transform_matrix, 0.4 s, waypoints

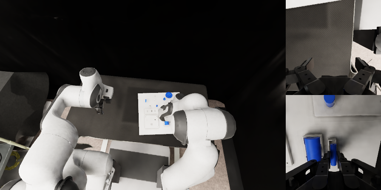R 386 -233 45, -10 -2 -99, 13 -99 0, 13. L 327 250 316, -2 -1 -100, -100 0 2, 85. Camera -81 -23 1156, 53 4 -85, 10 -100 2
right matrix: 0.986 0.129 -0.103 0.386 0.128 -0.992 -0.018 -0.233 -0.104 0.005 -0.995 0.045; gripper: 0.013
left matrix: 0.005 -1.000 -0.017 0.327 -1.000 -0.004 -0.009 0.250 0.009 0.017 -1.000 0.316; gripper: 0.085

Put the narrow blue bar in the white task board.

right matrix: 0.985 0.141 -0.100 0.393 0.140 -0.990 -0.014 -0.230 -0.100 -0.001 -0.995 0.041; gripper: 0.000
